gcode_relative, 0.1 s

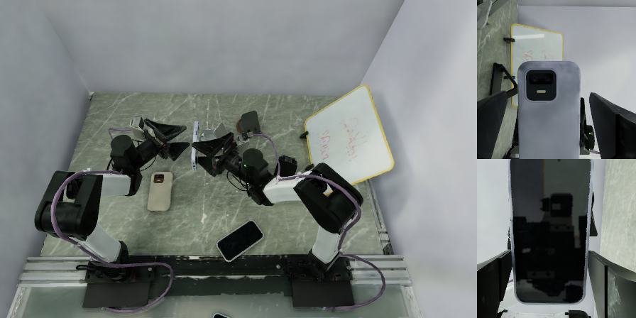R 313 74 199, 62 78 0, 0 0 -100, 76. L 372 127 199, 72 -69 0, 0 0 100, 86. Camera -172 -12 954, 52 -4 -85, -1 -100 4

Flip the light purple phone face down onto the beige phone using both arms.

T1 G91 G1 X0.0 Y0.0 Z0.0 A0.0 B0.0 C0.0 S60.1
T2 G91 G1 X-1.7 Y-3.3 Z-0.2 A0.0 B0.0 C-0.5 S87.2
